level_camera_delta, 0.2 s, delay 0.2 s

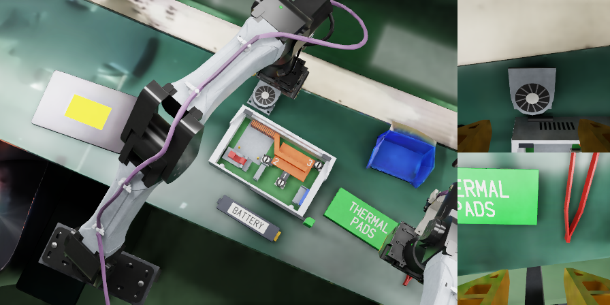R 299 962 49, 0 100 0, 86 0 -51, 36. L 81 980 380, 2 100 2, 86 0 -51, 61. Camera 1064, 0 97 24, 100 0 0

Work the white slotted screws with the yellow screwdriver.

R500500500500500500499 L463427487498513502499
